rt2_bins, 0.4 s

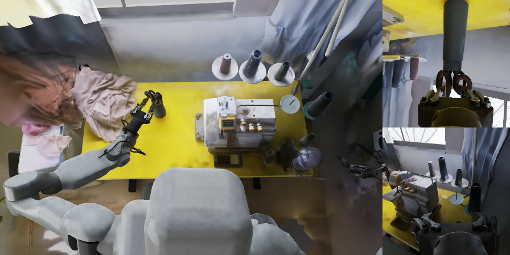R 290 -575 370, 71 39 -58, 48 -88 -1, 89. L 551 152 205, 89 -44 -11, 43 90 -7, 34. Camera 25 -30 1363, 32 1 -95, 2 -100 0

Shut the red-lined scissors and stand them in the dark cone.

0 128 128 128 128 128 128 0 105 139 128 128 128 128 162
